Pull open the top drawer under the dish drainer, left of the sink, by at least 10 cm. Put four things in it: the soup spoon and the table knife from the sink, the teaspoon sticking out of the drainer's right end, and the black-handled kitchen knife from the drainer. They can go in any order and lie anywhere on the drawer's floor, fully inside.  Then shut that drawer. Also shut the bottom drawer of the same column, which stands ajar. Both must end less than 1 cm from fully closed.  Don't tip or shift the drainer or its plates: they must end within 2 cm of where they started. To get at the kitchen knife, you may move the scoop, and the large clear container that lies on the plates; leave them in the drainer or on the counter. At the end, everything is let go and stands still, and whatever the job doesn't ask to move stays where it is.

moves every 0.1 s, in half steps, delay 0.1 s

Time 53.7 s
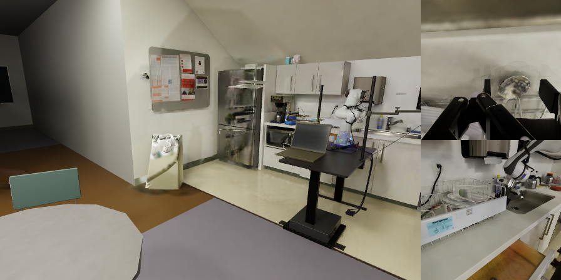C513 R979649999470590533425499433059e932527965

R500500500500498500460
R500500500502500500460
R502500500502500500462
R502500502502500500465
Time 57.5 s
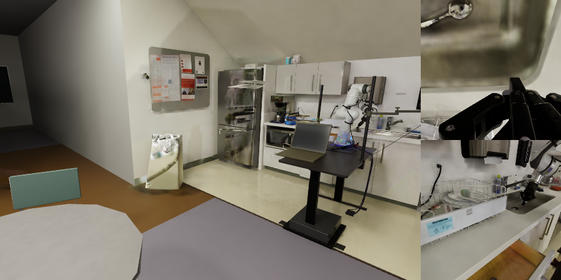C513 R985640999467588534426499432000e925511942

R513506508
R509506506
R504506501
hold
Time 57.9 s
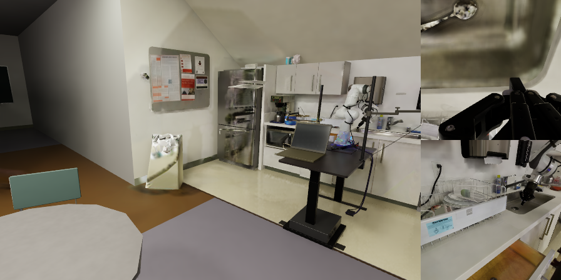C513 R987640999468588535426499432000e926511943

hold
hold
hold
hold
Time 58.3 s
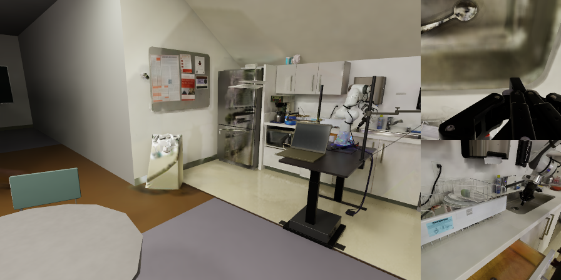C513 R987641999468588534426499432000e927512943

hold
hold
hold
R504500501494508501500
R510502502489516502500
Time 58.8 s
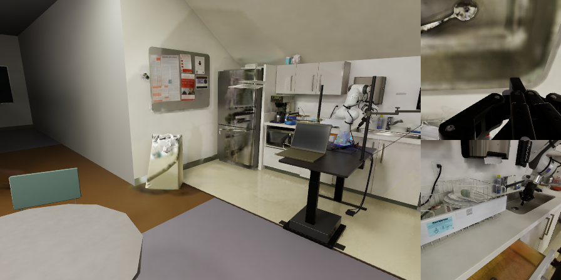C513 R987641999468588534426499433000e927512943

R523508506483528503514
R533514509477538504508
R539522512473546506510
R542528515469548505500
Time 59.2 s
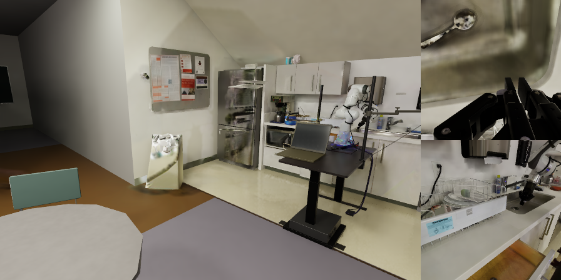C513 R990641999470590532417492445011e927512944

R542532517468550507508
R542534519468550507505
R542534519468550507510
R542536519469550505505
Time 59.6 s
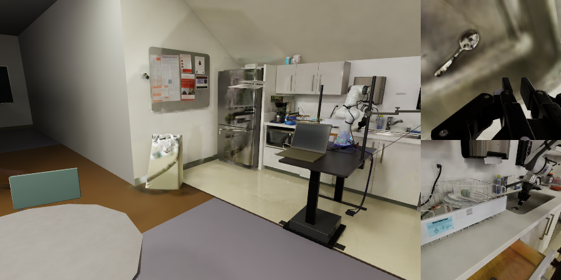C513 R994643999474593525407482470019e929515948

R540536518469552505509
R536536518468552507505
R544558529473552506500
R550578540473550504500
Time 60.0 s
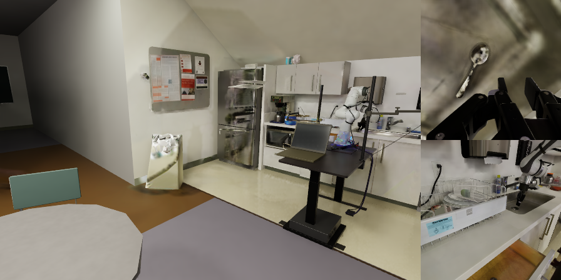C513 R999647999477596517403477499029e931519954

R547600550475550502500
R542616557476548500500
R534618556478544499500
R530614553480540497500
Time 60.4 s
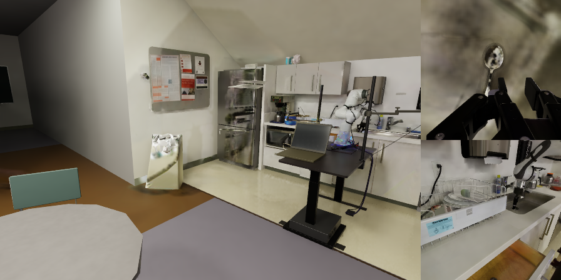C513 R999659999479597511406477526029e936528962

R524600542486528498500
R519588533492516497500
R515572523496508497500
R512562516
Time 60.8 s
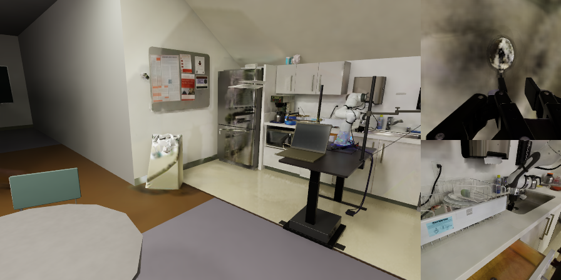C513 R999672999481598508411479540029e939539970

R508546511
R506534511
R505522509
R503514509
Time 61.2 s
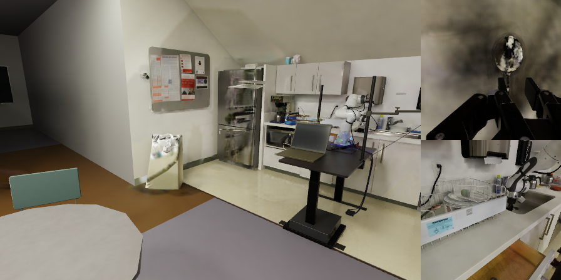C513 R999678999482598507411480541029e941543973

R503512507
R501512504
R501512504
R502512502
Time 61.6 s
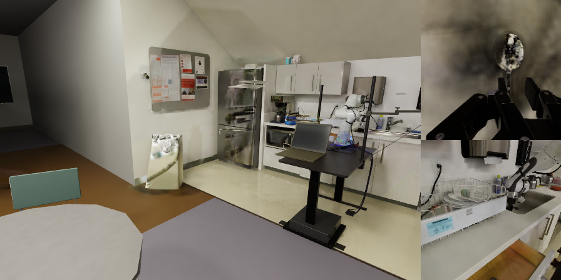C513 R999678999482598507411480541029e941544973

R502512502
R502508502
R502504500
hold
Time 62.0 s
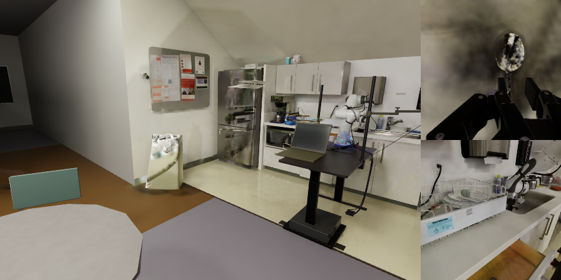C513 R999680999482598507411481541029e941544973

hold
hold
hold
hold
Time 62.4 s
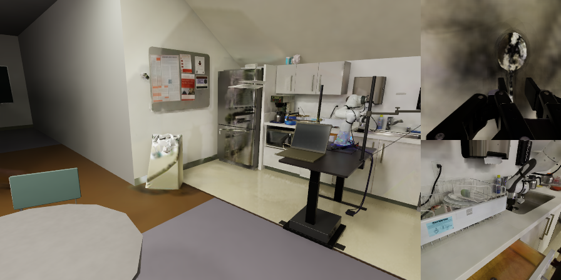C513 R999680999482598508411480542029e942545973

R496498499
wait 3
R499504508
R500512514
R500516514
R502526512
R503532509
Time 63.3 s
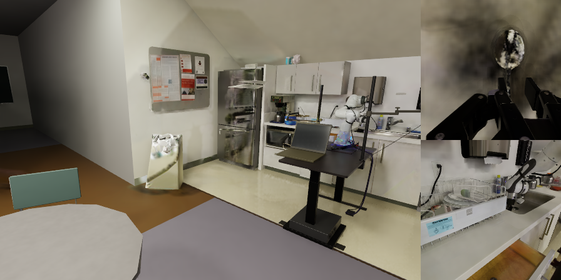C513 R999681999482598508411480541029e942546973

R505532507
R505532505
R507530505
R507530507
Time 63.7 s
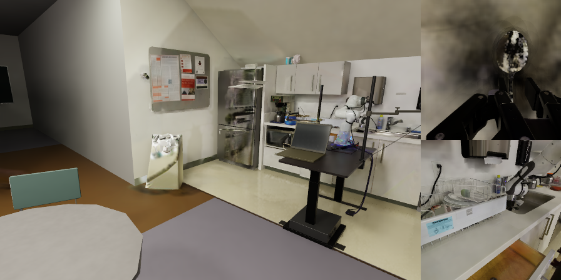C513 R999684999481598507411480541029e943548974

R507532507e507528509
R507534507500500500494
R505538505498500500494
R504544503498500500491
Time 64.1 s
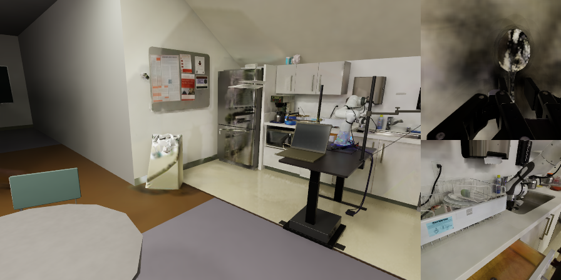C513 R999684999481598507411480541025e943548974

R500544502498500500495
R498544502498500500479
R496542501498500500483e506528511
R496542501498500502486
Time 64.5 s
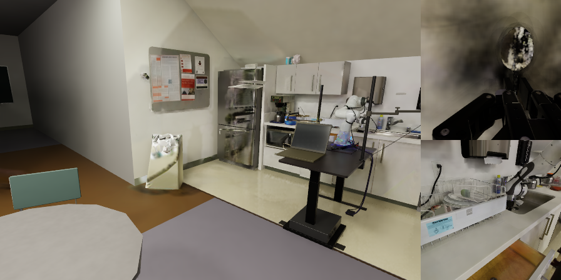C513 R999685999482598507411481541013e943549974

R494540501498500502489
R494540501498500502489
R494540499498502502489
R492540499
R492540499
R492540499
R492540499
R492540499
R492538499
R492536499
R492534499
R500500500500500500490
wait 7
R501482494
R502462490
R504416476
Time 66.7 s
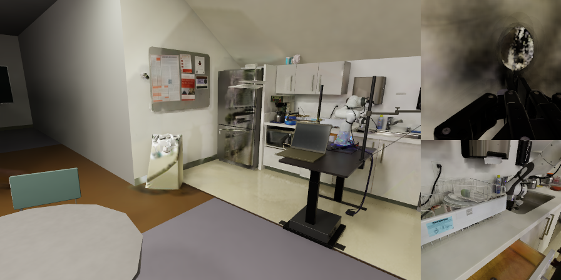C513 R999684999482598508411481541011e943548974

R502374462
R497342445
R490326434
R483324428
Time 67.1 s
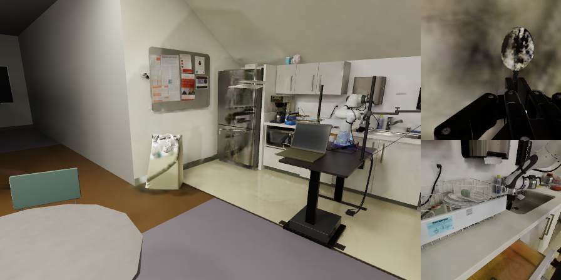C513 R999670999484598509411481541011e941541970

R475328427
R446342429498494502490
R418354428496490499490
R369392435497478495490
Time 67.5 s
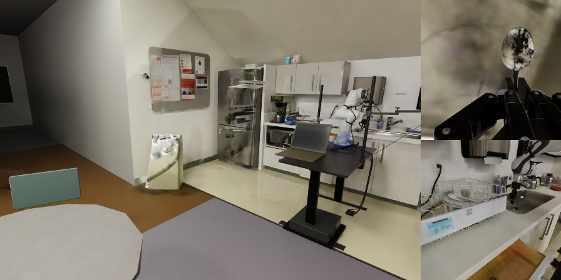C513 R999645999484598509410482540011e934526962

R328422438495468493490
R298450444496460489490
R287466448498458486490
R287472448501456484490
